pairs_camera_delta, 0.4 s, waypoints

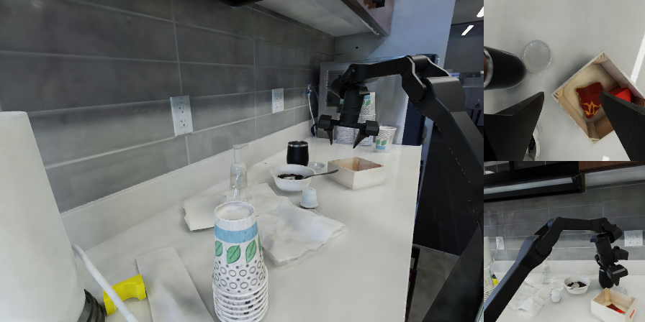R 356 -62 862, 4 81 58, 93 19 -32, 70. Camera 342, -5 -95 -29

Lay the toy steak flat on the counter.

position x=+25 y=+4 z=-29 rotation rx=-6.0 ry=+8.9 rz=+3.1 grip=+1
